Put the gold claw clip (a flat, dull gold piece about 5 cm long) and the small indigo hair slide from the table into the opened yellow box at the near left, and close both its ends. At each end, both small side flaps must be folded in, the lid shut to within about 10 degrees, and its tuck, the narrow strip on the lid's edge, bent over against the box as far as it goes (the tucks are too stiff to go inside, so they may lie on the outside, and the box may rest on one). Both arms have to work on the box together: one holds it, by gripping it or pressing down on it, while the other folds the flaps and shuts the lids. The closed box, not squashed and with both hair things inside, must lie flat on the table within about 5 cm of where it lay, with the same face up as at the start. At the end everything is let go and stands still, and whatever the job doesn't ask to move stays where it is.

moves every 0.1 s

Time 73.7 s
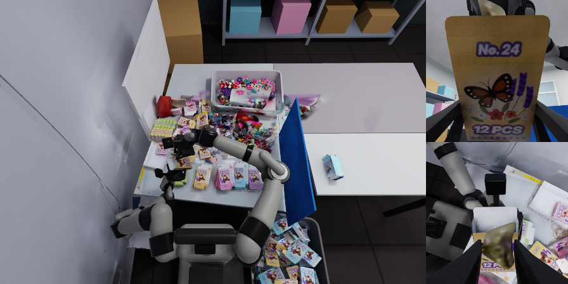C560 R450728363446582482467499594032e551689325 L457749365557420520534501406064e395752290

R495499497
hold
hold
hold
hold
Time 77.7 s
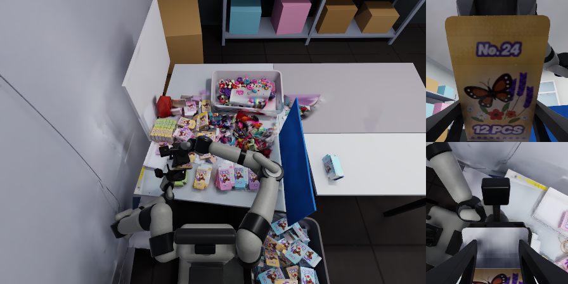C560 R443742361443580481467499594041e549697329 L457749365557420520534501406064e395752290

hold
hold
R502492500
R504484501
R505478503
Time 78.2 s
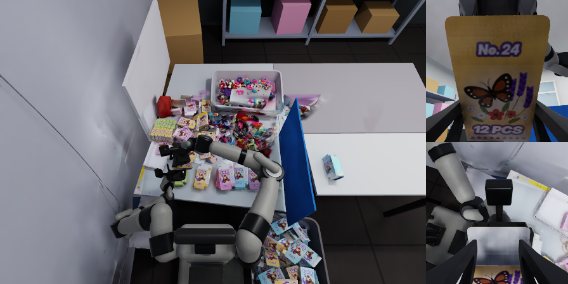C560 R444739360443580479466500594041e549696328 L457749365557420520534501406064e395752290

R506476504
R504486502
R502495501
hold
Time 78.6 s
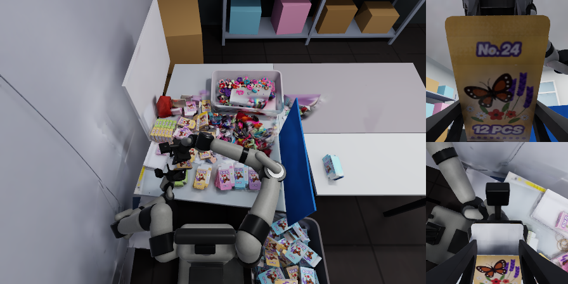C560 R445734361443580480466499594041e549693327 L457749365557420520534501406064e395752290

hold
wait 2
R505501500501501498540 L504503499499501503490
R509503499502502497540 L507505498499502506490
R517506498505505493536 L515510496497504512490
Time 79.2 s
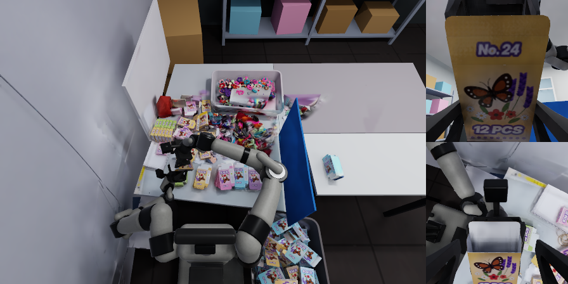C560 R448735361445582483469499595079e551692326 L459750363562424520532502405064e394751291

R523509497506506490516 L519512497497505517490
R528509497506507488506 L521514496496507520490
R530508499506508487500 L522514496496507520490
R530509497505508487500 L522515495496507521490
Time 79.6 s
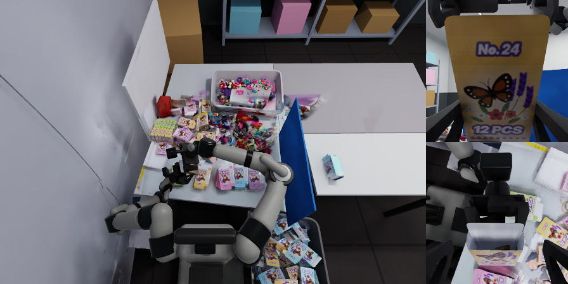C560 R460740359459591493478498598089e554686322 L469756360582445516521503402064e392741294

R530508497504508487500 L523515496497507521490
R531508498503508487500 L522515496497506521490
R532508498503508487500 L522514496497506521490
R532510498501507489500 L522514495496507521490e496480503
